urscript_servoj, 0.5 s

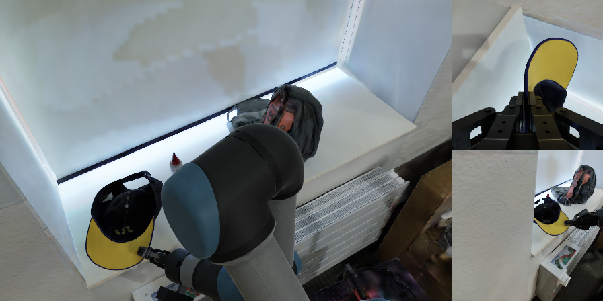R joints -157 -48 145 -252 -77 -117, 380 370 119, 72 56 -41, 8 51 85, 4. Camera -83 330 933, 64 -24 -73, -37 -93 -1
servoj([-2.7388, -0.8457, 2.5352, -4.4051, -1.3353, -2.0400])
rq_move(242)

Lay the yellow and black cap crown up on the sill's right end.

servoj([-2.9424, -0.9335, 2.6130, -4.3230, -0.9736, -2.2402])
rq_move(254)
